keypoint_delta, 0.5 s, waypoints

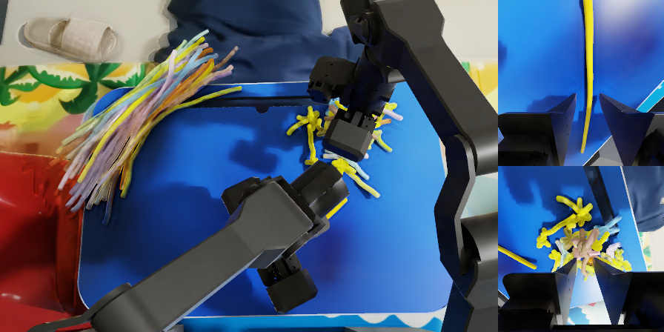R 157 659 267, -1 100 -8, 44 8 90, 25. L 10 688 67, -2 100 -2, 44 -1 -90, 35. Camera 708, -2 96 28, 100 2 0

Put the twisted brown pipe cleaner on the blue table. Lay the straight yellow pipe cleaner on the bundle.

R500500500510501520490498480 L500503500484501533515500469
